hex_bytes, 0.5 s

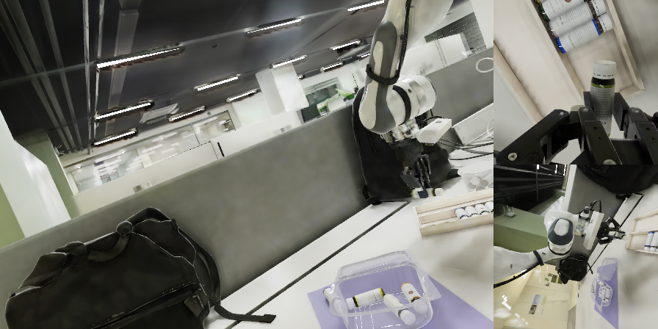R 413 309 883, 5 100 5, -78 7 -62, 22. Camera 415, -2 6 100, 93 37 0

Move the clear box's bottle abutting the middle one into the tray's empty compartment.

7E35ED9C98828294BEFF2
